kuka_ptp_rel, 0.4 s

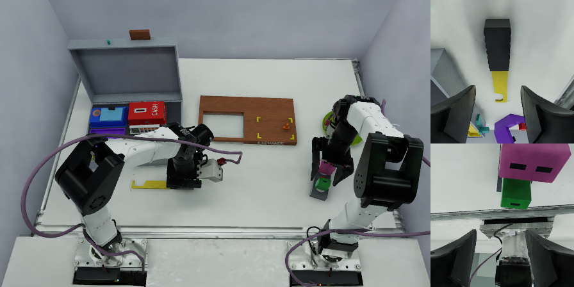R joints -8 99 67 -73 -5 5, 209 -316 109, -24 12 -96, -23 -97 -6, 61. L joints -44 101 63 -52 0 47, 220 133 66, 0 0 -100, -100 1 0, 56. Camera -166 6 976, 49 0 -87, 1 -100 0

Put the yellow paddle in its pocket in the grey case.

R: PTP_REL {A1 -1.69, A2 2.43, A3 0.75, A4 -0.07, A5 1.47, A6 0.56}
R: GRIP(61.5)
L: GRIP(55.4)
